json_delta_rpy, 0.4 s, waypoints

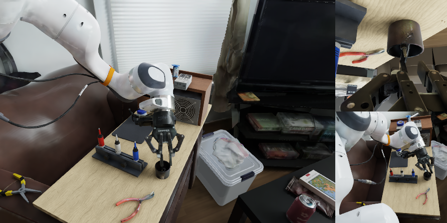R 459 -249 286, -66 -35 -66, 47 -88 0, 24. Camera 45 -392 744, 81 29 -52, 36 -93 4

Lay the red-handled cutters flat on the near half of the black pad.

{"arm": {"position": {"x": -15.1, "y": 2.5, "z": 36.9}, "rotation": {"roll": -0.2, "pitch": -7.0, "yaw": -8.7}, "grip": 0.51}}
